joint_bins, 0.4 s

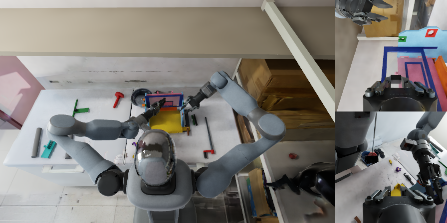R joints 70 39 -97 86 67 31 -81, 417 -117 292, -26 67 -69, 65 65 39, 22. L joints 125 41 -72 -126 -14 26 -36, 526 -10 271, 75 -66 0, 0 1 -100, 25. Camera -174 -43 1177, 56 1 -83, 1 -100 -1

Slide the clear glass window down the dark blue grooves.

128 128 128 128 128 128 128 58 131 131 132 130 128 128 121 0
